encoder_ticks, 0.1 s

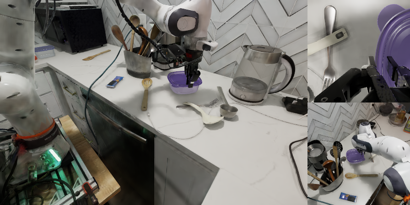R joints -10 20 -13 -100 6 121 7, 607 -237 69, 0 0 -100, 53 85 0, 20. Camera 48 -600 413, 55 61 -58, 74 -67 0
1940,2273,1896,908,2113,3425,2126,20

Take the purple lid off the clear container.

1942,2272,1894,912,2108,3417,2130,0
